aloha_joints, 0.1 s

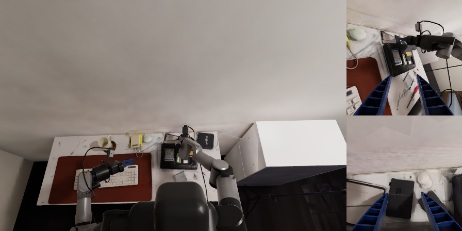R joints -58 -18 67 -50 -26 47 -23, 542 -96 27, 56 -3 -83, -5 -100 0, 61. L joints 7 41 15 -94 -71 -73 -63, 342 245 214, 44 -81 -38, -31 -53 79, 46. Camera 53 -17 1366, 46 0 -89, -3 -100 -2
[0.116, 0.722, 0.254, -1.644, -1.247, -1.266, -1.091, 0.45, -1.021, -0.317, 1.174, -0.869, -0.450, 0.826, -0.406, 0.59]

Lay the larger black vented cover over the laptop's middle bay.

[0.116, 0.722, 0.254, -1.644, -1.247, -1.266, -1.091, 0.44, -1.035, -0.291, 1.165, -0.832, -0.482, 0.842, -0.414, 0.59]
